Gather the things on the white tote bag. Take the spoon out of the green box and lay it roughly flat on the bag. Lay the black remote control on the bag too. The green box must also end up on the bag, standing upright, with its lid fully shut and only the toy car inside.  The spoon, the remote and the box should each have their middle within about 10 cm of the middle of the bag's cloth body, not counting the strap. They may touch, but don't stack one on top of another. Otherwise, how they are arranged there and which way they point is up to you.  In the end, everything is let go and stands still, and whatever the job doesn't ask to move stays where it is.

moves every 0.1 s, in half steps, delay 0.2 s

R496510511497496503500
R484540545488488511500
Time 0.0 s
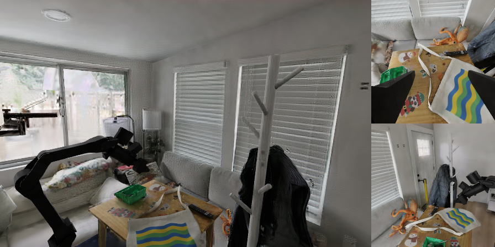C509 R452593462555562557571502430086

R464580583475478523500
R439614607464468529500
R416634613458464531500
R397642603455462527500
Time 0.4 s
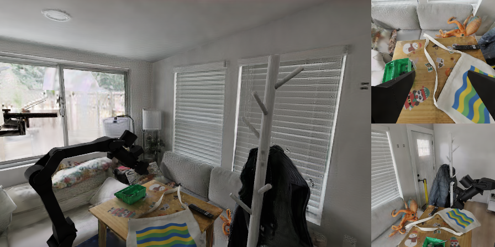C509 R445607475538576552580501440086

R390632582456466521500
R402610556461472516500
R438568531476482510500
R476526512491494504500
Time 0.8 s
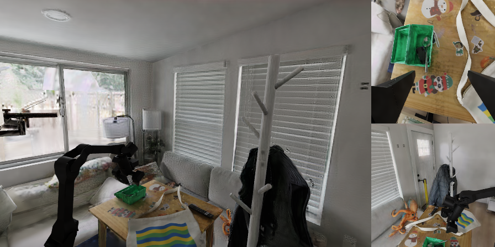C509 R424634492514594532592500461086

R497504503
hold
hold
hold
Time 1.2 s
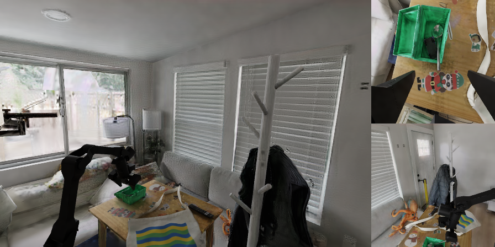C509 R421637493511595528593500464086

R500510502492500502483
R499520504485500506483
R501518504487502505492
R501516504487502505492
R499516504487502505480
R499518502487502507500
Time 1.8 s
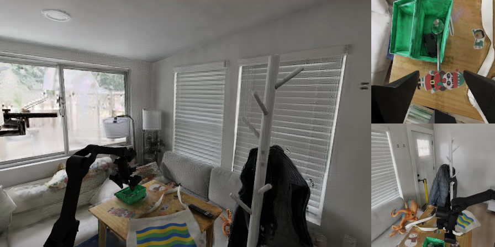C509 R421640493509598520593499463064

R500510502491500504506
R500510502493500504482
R500512502491500504484
R500514502491502504494
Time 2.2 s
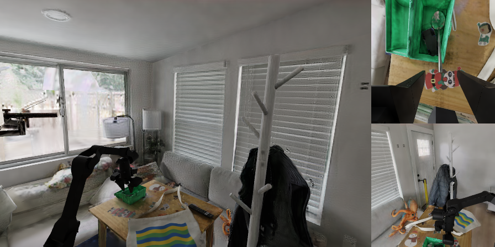C509 R421644494505599512593500462042

R500512502490502502507
R500510502492500502500
R500506500494500501500
R500506500495500503485
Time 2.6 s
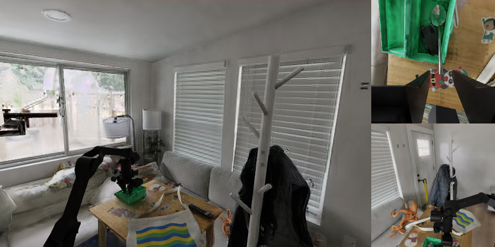C509 R421646494503600506592499462035

R500508502495500503485
R500510502495500503494
R500510500492500502506
R500508500492500502500
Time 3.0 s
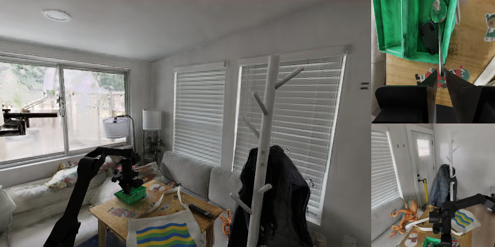C509 R420648494501600501592499462022

R500510500493500504500
R500510500495500503500
R502510501495500503500
R500506502494500501500
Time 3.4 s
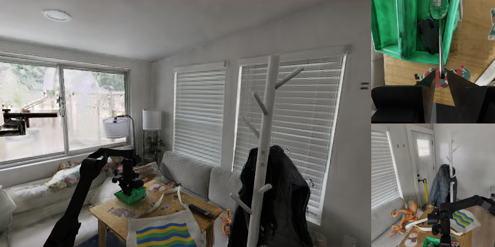C509 R420649494499600497592499462018

R500502500496500501481
R500502500500500500481
R500502500500500500493
R500500500500500500494
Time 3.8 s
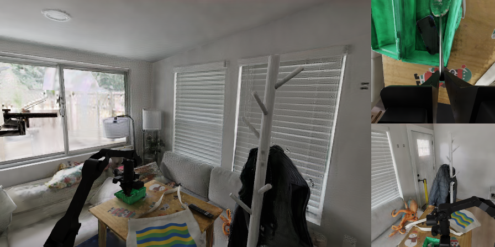C509 R420651494498600493592499462007

R500498500500500500494
R500500502500500500494
hold
hold
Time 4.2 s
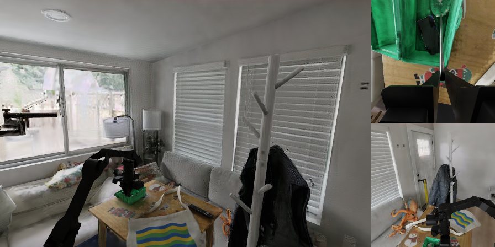C509 R420651494498600494592499462006

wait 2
R500476498
R499452496
R499434496508500498494
R499430496515500494494
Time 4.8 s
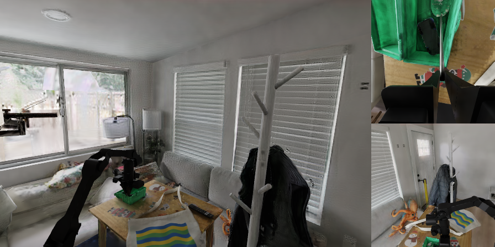C509 R420647494498600493592499462006

R498434499522500491494
R499440496526500490494
R500466498517500494494
R500490500505502497494
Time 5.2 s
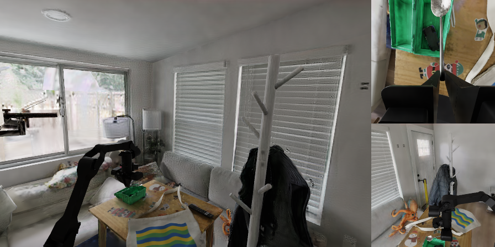C509 R420633493503600507593500462006

hold
hold
hold
hold
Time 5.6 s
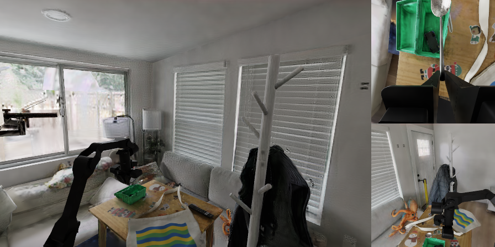C509 R420632493505599510592499461006

hold
R509504496
R534510488504508499494
R566520474508518498494
R596528454510524498494
R615536431509530496494
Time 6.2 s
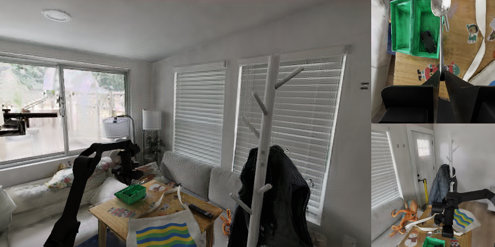C509 R424633491505599510591499458006

R625544410511536493494
R625550388512540491494
R617552369512540491494
R599554357512540489494
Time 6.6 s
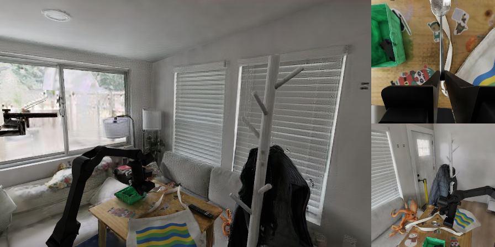C509 R450642473513598516577500436006

R580552353509540487494
R558548356507538488494
R537540370507534488494
R521534390505528488494
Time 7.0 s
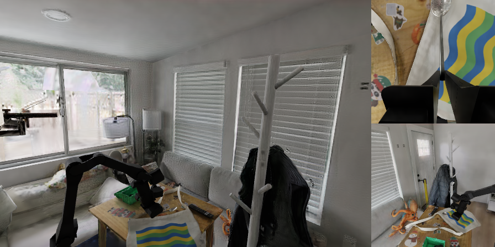C509 R466651448524595518559500419006

R511526419502520491494
R505516452501512496494
R501504479
R501500496
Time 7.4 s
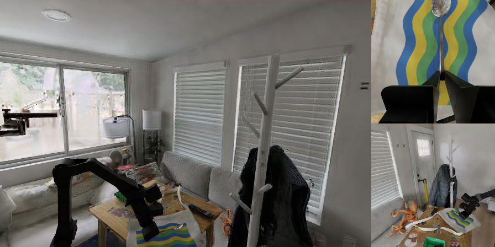C509 R470658428533593515543499410006

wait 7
R500504500
R500508500
R500510500
R500510500
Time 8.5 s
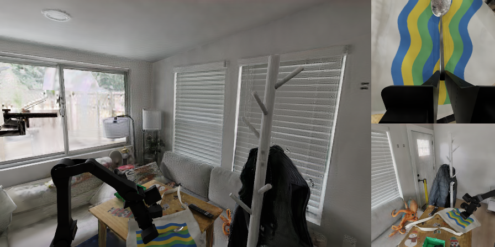C509 R470658427534593515542500409006

R500510500
R500510500
R500510500
R502510500
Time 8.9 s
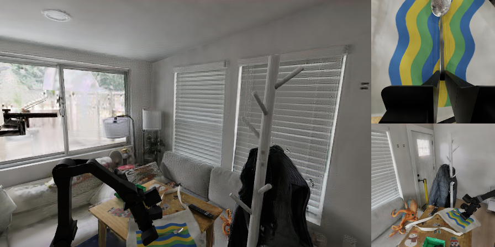C509 R470660427534593515542500409006

R500510500
R500508500
R500510500
R502508500
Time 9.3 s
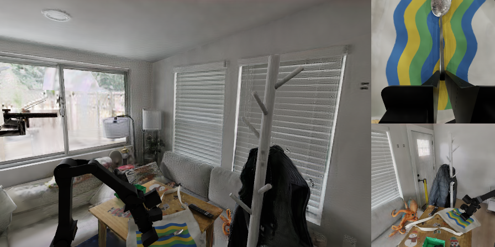C509 R470662427534593515542500409006

R500506500
hold
hold
hold
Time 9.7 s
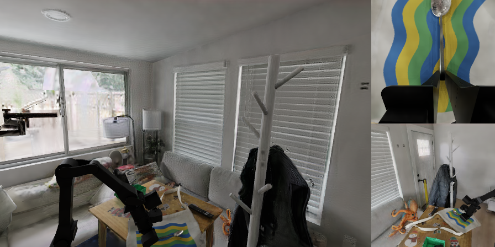C509 R470663427534593515542500409006

hold
R500500498500500500520
R500498500500500500520
R509472504501500498518
R521442509503500495500
R546422522505500486500
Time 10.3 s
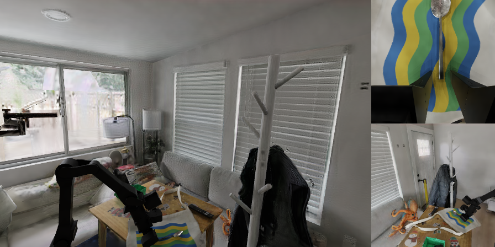C509 R470662427534593515542499409026

R565420532510500481500
R546450522507500486500
R516484506
hold
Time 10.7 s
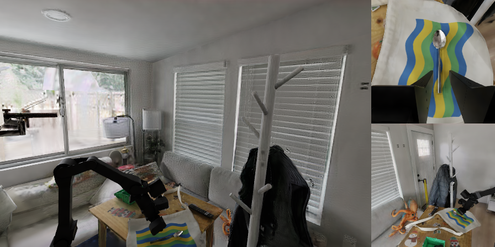C509 R480648432543588520543500410026

hold
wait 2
R505498505
R518494514
R537488526500498500500
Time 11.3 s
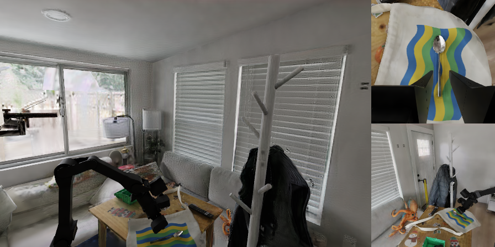C509 R480649432543588520543500410026

R555484540501496498500
R568484552
R577486562501496496500
R580490569501494496500
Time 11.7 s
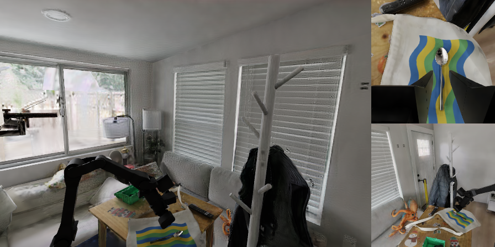C509 R488647438543588521544500410026

R582492575503494495500
R576500578503494497500
R571506580503494497500
R564512577501496496500
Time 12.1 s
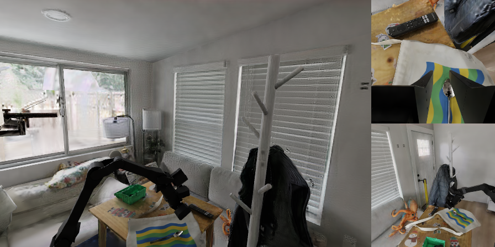C509 R506647454544586524548500412026

R554516571501496496500
R542518562
R531516552501496498500
R521514538
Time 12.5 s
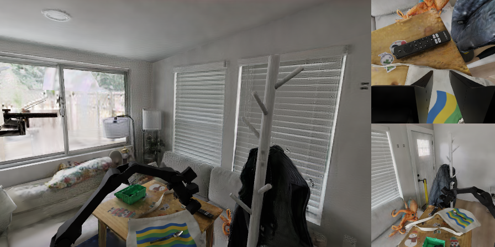C509 R516650468545585526551499414026

R513508521502498500500
R506502507
hold
hold
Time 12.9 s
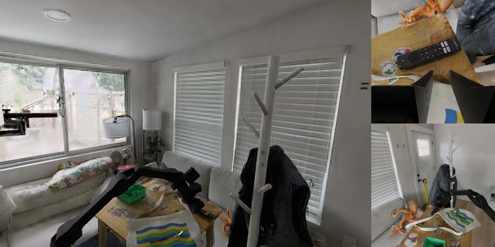C509 R519653474545585527552500415026

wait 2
R507508502500500500486
R514518507501500498486
R516522508
R514526507
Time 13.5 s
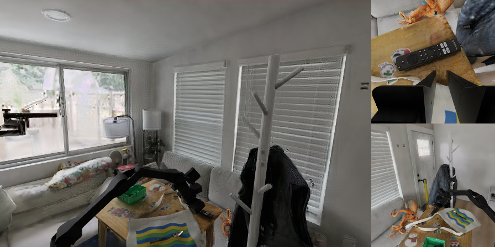C509 R521655475545585528552500415005

R516522506501502498491
R512518507501502498494
R512520507
R510522506500500500506
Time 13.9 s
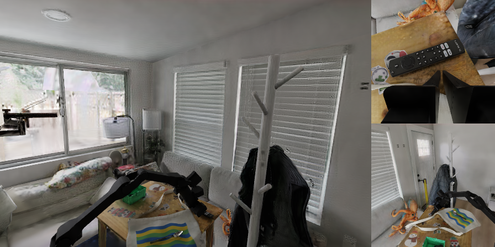C509 R523659476546584528552500415002

R511518510501500498505
R513516511501500498505
R518506514503500495500
R520500516504500493500
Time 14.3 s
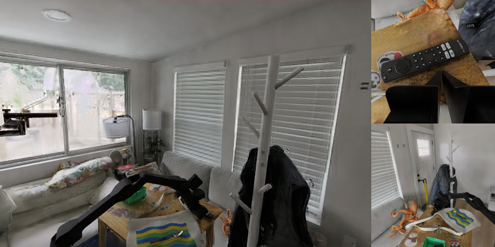C509 R525664478547583529552500414001

R521496518506500490500
R519496520506500490500
R517496521506500490500
R516498523506500490500
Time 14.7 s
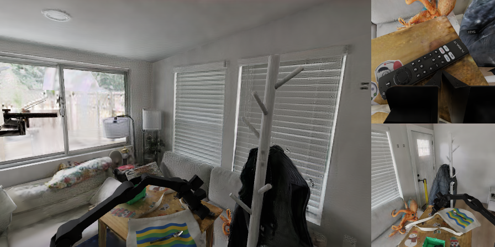C509 R529664481552580531552500415001

R507484511504504493508
R494470499503510495508
R484470504503518495524
R483476516504524493518
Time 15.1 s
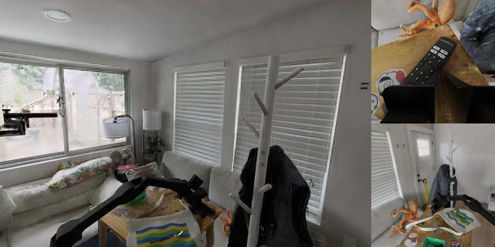C509 R531663484556576533551500414008

R483480523504524491529
R482482521506524490516
R484480518506526490529
R484480518506526490515
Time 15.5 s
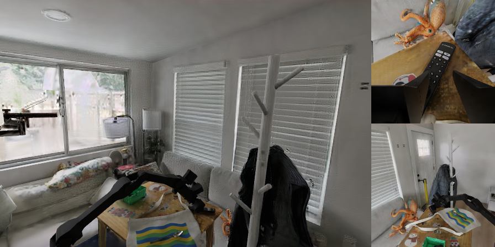C509 R527657487565572524535499407051

R482478521504526491529
R482478521504526491516
R489486513503516495510
R497498503
